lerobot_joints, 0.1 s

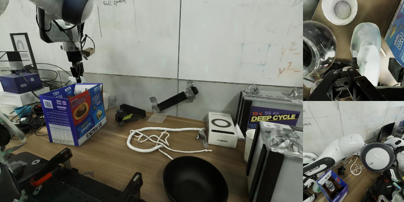R joints 22 62 37 -56 -38 115 -68, 609 531 237, 9 5 -99, -84 -54 -11, 52. Camera 1 -245 416, 84 42 -34, 44 -90 -3
{"j1.pos": 21.6, "j2.pos": 62.2, "j3.pos": 37.3, "j4.pos": -56.3, "j5.pos": -38.4, "j6.pos": 115.3, "j7.pos": -67.7, "grip.pos": 61}

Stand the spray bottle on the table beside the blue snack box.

{"j1.pos": 22.0, "j2.pos": 63.0, "j3.pos": 36.9, "j4.pos": -56.2, "j5.pos": -38.8, "j6.pos": 117.5, "j7.pos": -66.2, "grip.pos": 62}
